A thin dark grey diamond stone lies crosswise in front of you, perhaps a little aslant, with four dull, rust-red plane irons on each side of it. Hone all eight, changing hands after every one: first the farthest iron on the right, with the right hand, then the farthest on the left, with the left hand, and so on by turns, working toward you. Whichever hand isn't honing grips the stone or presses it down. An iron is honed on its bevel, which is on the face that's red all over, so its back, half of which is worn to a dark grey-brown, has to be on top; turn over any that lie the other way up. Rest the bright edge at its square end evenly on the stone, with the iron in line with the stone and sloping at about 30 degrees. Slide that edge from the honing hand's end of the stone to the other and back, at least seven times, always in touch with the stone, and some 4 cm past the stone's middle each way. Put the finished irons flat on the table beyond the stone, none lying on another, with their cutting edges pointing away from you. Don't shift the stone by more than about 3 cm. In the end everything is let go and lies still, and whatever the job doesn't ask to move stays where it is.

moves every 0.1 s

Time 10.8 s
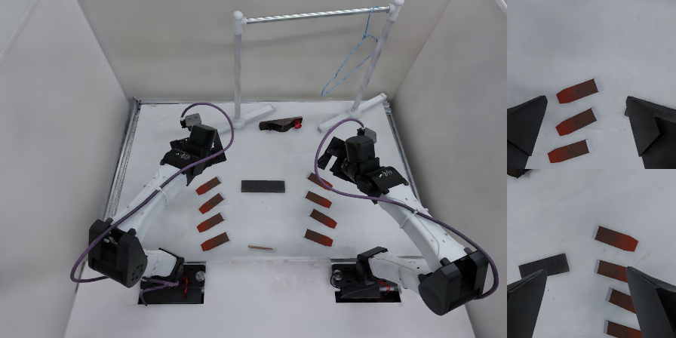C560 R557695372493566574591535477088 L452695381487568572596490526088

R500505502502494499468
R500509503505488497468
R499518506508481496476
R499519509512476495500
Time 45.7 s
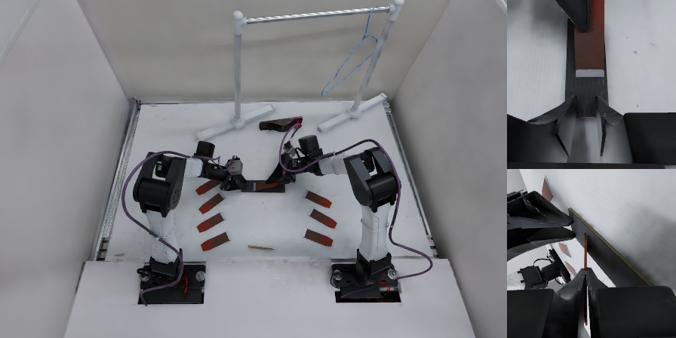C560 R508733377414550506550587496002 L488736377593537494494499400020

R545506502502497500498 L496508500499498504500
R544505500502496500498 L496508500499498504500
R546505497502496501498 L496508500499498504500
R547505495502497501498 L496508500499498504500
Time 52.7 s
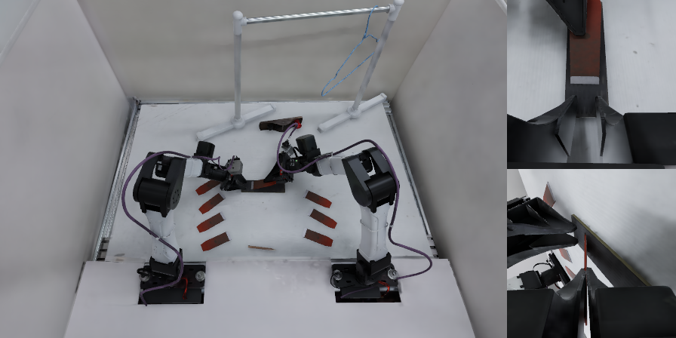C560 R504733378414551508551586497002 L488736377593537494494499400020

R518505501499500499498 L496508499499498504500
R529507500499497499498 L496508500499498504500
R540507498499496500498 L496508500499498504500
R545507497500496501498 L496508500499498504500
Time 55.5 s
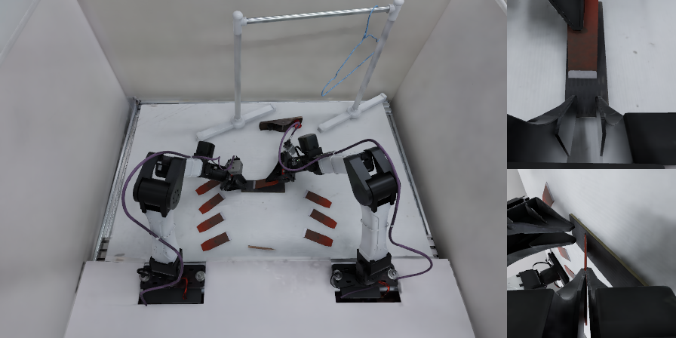C560 R507733379414551508551586498002 L488736377593537494494499400020

R545507495500495501498 L496508499499498504500
R544507493500495502498 L496508500499498504500
R546506491500495502498 L496508499499498504500
R547506490500496502498 L496508499499498504500
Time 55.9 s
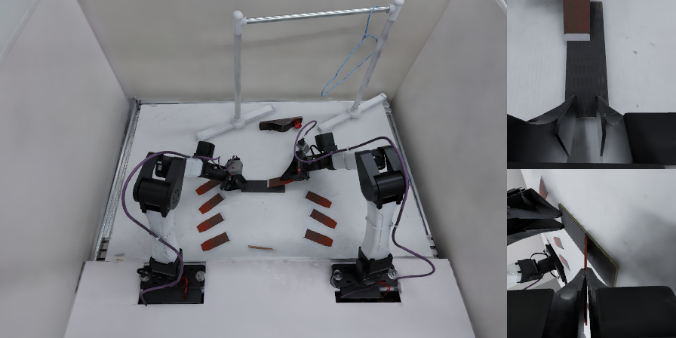C560 R521733380412548507548588499002 L488736377593537494494499400020

R537506489500496501498 L496508500499498504500
R522501491497503498498 L496494500499498504500
R508496492495508495498 L496481499499498504500
R499490498493515492498 L496481500499498503500
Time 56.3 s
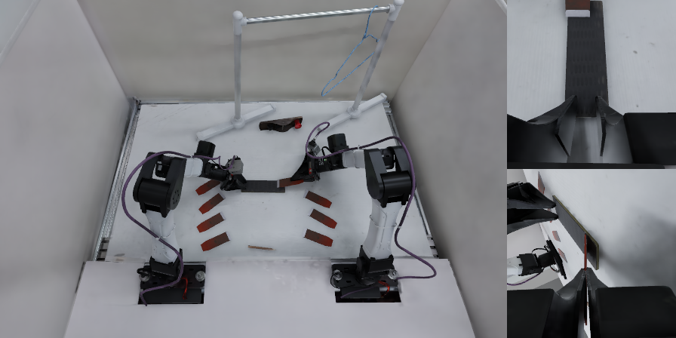C560 R529733379412547508547588496002 L488736377592540495495499400020

R496485503491521489498 L496482500
R492481513491525488498 L499482500
R489478521492527489498 L501482500
R489479525493529489498 L501481500501500497500
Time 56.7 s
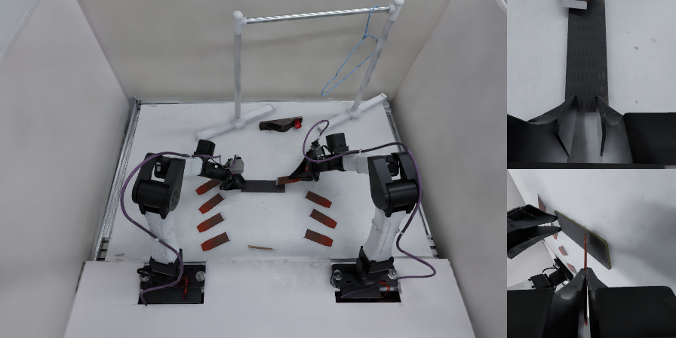C560 R527730381420558518554581478002 L487736377590543495496497400020

R490481527492530489498 L501482499501501497500
R490482528492530489498 L499477500501496497536
R490481530493531489498 L498472501502492496536
R490479533494531489498 L489469503504487495527
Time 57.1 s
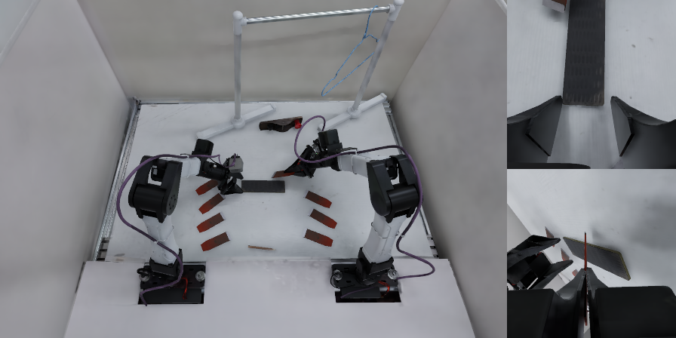C560 R523729386433569528556572458002 L485733376589546499502495400054

R491478532494531489498 L481471502504484495500
R492478532494532490498 L474477504504482495500
R493480531494532490498 L472483505504482495500
R494484529493532489498 L472487504504483495500
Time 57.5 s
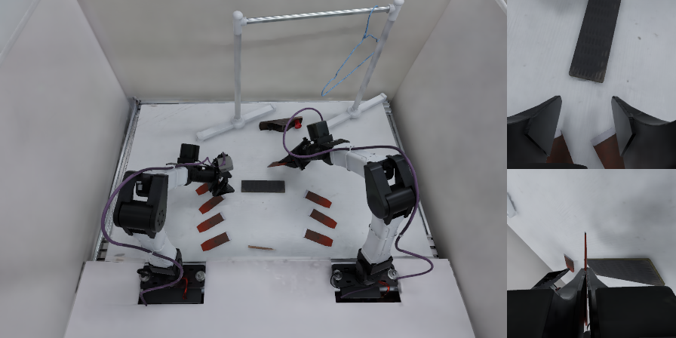C560 R519724394448577538550563441002 L475729375586547517521495402055

R494488528492532489498 L472490504504483496500
R495495528491533488498 L472491505505483496500
R496502525489533488498 L472492505506484496500
R498506523489533487498 L473495505506484496500
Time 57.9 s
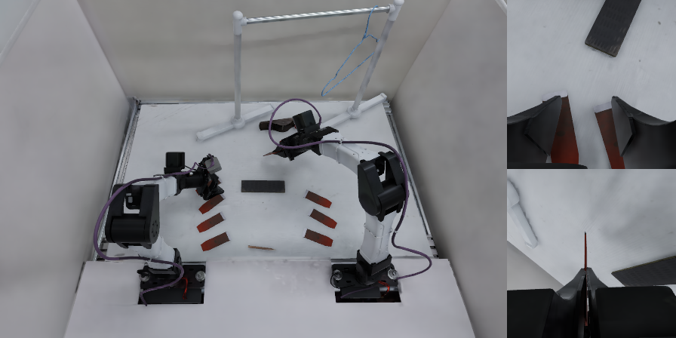C560 R514720402462582542541556428002 L465730375582549531538495408055

R500506521490531487498 L475496505506485496500
R503504516493526489498 L484495506507489496500
R505505512494523490498 L488495506507492496500
R507506509495521491498 L491495508508495497500
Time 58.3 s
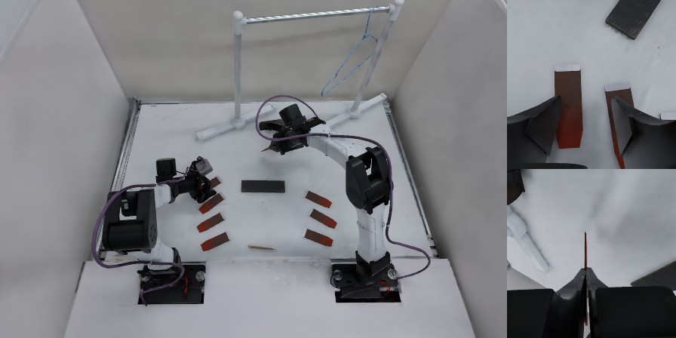C560 R512722408479589540528545415002 L456733374575550544553494416055

R505505510496519491498 L492496506508496497500
R503504510497517492498 L494496505508497497500
R503503507498514493498 L497496504507499496500
R505504505499514493498 L499496505507500496500
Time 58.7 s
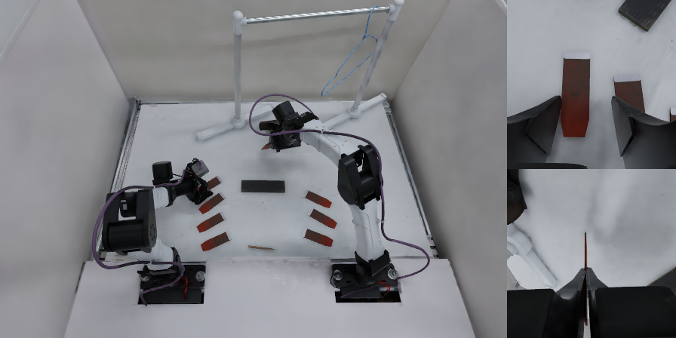C560 R511723410487592537520539410002 L452734375572550549558496419055

R506504504499514493498 L500497505507502496500
R505505505499515492498 L502501503506503496500
R504504505499514493498 L504503502505503496500
R505503503500511494498 L506502501505504496500
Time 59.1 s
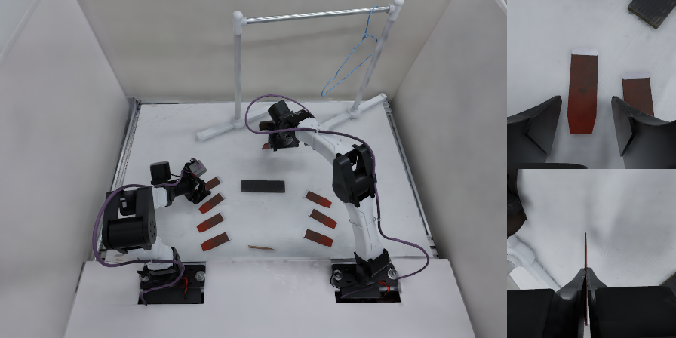C560 R511725412494593535513536408002 L450736375571550551560496420055

R506502501501508494498 L507498501506504496500
R507499501502506495498 L507495502507504496500
R505498503503505495498 L507495501506504496500
R504498503503505496498 L507495501506504496500
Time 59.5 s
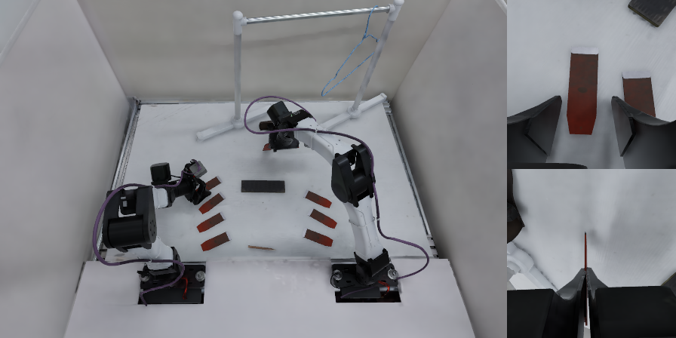C560 R512725411497594534511534407002 L450736375571549551560497420055

R503497503503504496498 L507495501505504496500
R503498503502503498498 L506494502505504496500
R502499502 L505494502504503497500
R502500502 L503495502503502498500
